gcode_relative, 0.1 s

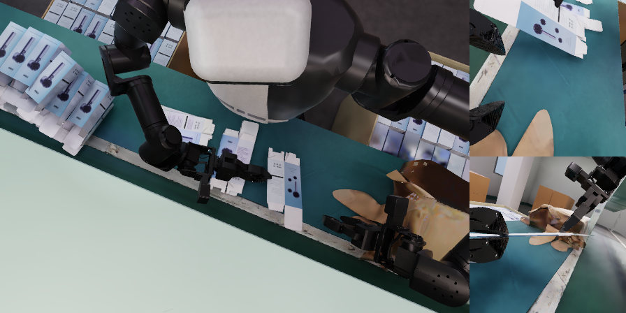R 184 120 98, -18 95 -25, 44 -15 -88, 1. L 224 348 94, -18 -50 -85, -29 85 -44, 69. Camera 322 58 1015, -17 -6 -98, -38 93 0

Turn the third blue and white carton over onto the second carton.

T1 G91 G1 X13.7 Y-7.8 Z11.6 A3.3 B-8.1 C-2.3 S0.0
T2 G91 G1 X-5.7 Y-5.6 Z1.3 A-2.3 B-1.4 C0.0 S69.7
